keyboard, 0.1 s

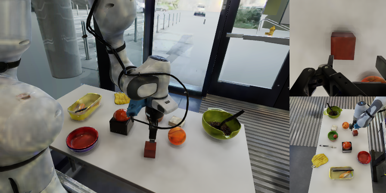R 53 502 527, -1 100 0, 10 0 100, 74. Camera 599, 2 50 86, 100 -3 0

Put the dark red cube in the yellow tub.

-
